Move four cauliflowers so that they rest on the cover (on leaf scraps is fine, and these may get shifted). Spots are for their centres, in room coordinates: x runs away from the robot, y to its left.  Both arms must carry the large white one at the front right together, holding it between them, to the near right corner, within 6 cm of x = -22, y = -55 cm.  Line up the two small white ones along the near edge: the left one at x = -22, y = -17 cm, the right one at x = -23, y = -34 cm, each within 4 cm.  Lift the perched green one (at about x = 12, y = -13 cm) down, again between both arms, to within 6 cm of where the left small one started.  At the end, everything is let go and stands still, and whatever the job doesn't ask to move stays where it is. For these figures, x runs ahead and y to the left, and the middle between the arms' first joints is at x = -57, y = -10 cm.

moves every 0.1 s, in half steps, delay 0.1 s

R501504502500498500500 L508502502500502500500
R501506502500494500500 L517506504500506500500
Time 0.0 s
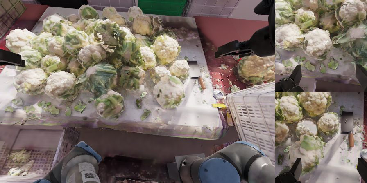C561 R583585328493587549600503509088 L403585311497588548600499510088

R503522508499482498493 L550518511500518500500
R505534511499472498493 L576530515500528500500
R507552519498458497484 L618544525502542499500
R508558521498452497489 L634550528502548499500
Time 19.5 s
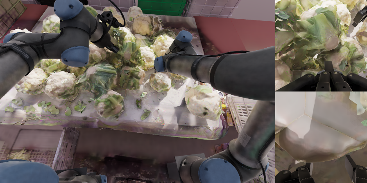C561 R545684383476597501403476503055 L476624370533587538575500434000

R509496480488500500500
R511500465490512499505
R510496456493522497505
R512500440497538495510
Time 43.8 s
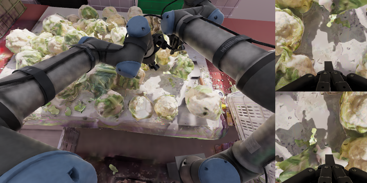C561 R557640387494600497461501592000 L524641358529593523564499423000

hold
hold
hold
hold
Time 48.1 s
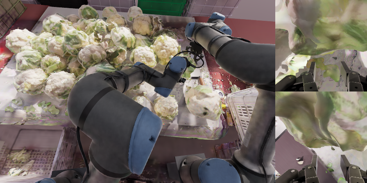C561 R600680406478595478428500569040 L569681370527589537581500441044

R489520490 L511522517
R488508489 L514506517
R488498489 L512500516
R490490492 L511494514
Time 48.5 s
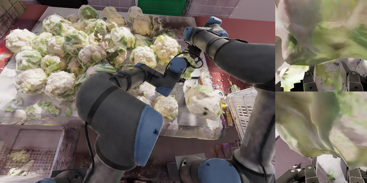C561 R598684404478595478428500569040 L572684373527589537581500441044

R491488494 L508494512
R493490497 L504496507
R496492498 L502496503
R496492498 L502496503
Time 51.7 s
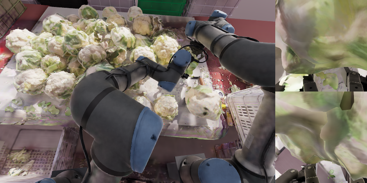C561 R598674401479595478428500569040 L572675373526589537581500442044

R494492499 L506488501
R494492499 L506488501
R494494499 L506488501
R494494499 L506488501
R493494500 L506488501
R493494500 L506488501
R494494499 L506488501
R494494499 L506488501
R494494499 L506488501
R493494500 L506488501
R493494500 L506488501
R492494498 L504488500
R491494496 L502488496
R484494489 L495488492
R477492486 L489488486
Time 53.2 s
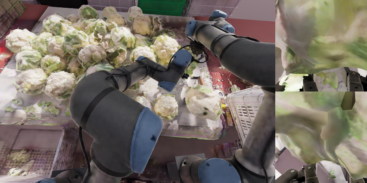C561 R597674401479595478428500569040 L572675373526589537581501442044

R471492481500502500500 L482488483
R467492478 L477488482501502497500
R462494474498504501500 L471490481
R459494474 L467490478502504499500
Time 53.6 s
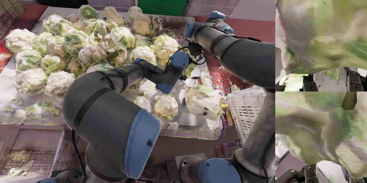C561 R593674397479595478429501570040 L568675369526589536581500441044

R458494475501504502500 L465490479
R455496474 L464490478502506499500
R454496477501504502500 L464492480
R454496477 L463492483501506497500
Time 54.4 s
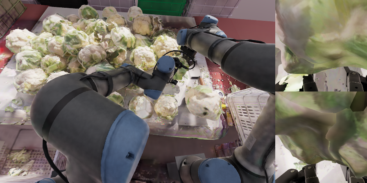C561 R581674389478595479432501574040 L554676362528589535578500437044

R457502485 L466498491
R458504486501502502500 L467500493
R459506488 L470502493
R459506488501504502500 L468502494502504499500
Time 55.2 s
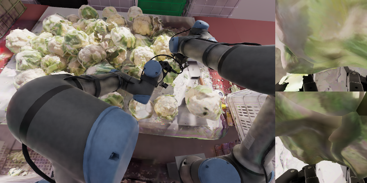C561 R568679385477595480435500576040 L541680358529589534576500435044

R482514497 L493510500
R485516498 L496514498
R488514500 L498512497
R491514501 L499512498
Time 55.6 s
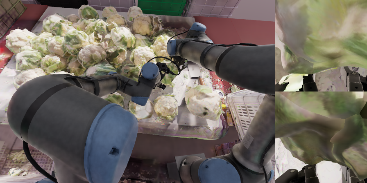C561 R567682384477595480435500576040 L539683358529589535576501435044

R497512502 L498510497
R500510504 L498510497
R505506508 L495506492
R510504512 L491506489
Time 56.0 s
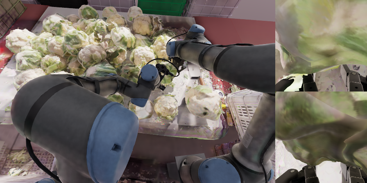C561 R566684385477595480434500575040 L539684357530589535576500435044

R513500513 L487502487
R515498512 L488494489
R512496511 L490492492
R510498508 L494492494
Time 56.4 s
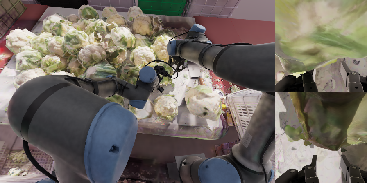C561 R569684387477595480434500575040 L537685355529589535576500435044

R505498504 L497494499
R504498502 L498494501
L498494501
L498494501
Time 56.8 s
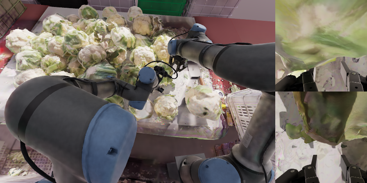C561 R569684387477595480434500575040 L537685355529589535576500435044

L498494501
L499496503
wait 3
R500496500 L499496498
R501494502 L497494495
R504480502 L493480485
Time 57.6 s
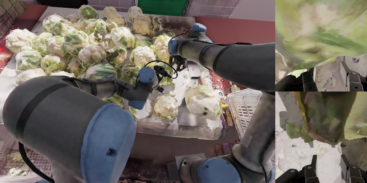C561 R569684387477595480434500576040 L537684355530589535576500435044

R507468503 L489470479
R507438503 L486442474
R507420503 L484426472
R504394502 L487398475
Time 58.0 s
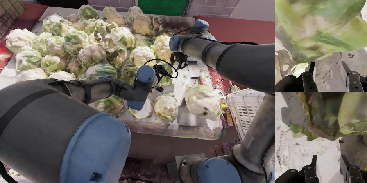C561 R570676388477595480435500576040 L535677351530589535576501435044

R503382501 L489388479
R500366500 L493370485
R499362498 L495364489
R497368499 L497368495
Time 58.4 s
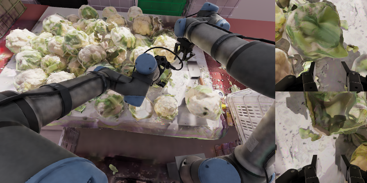C561 R571652388477595480435500576040 L533652348530589535576500435044

R496378498 L497380495
R494416499 L498418497
R496448498 L500450496
R497482499 L502484499
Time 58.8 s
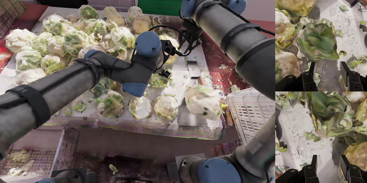C561 R570635388477595480435500576040 L532635347530589535576500435044

R498490501 L500494500
hold
hold
hold
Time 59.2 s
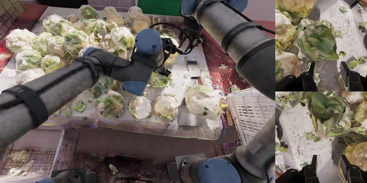C561 R570634388477595481435499576040 L532634347530589535576501435044

hold
hold
hold
hold
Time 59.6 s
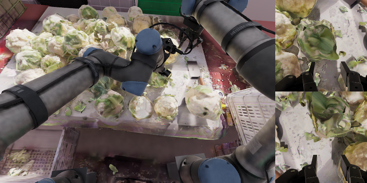C561 R570634388477595481435499576040 L532634347530589535576500435044

hold
hold
hold
hold
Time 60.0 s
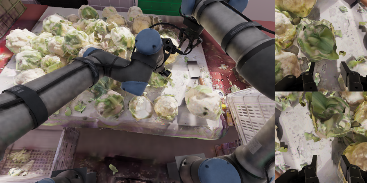C561 R570634388477595480434499576040 L532634347530589535576500435044

hold
hold
hold
hold
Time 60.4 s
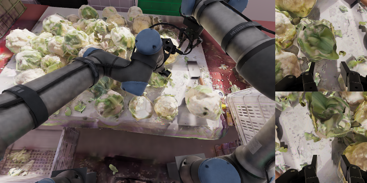C561 R570634388477595480434499576040 L532634347530589535576500435044

done
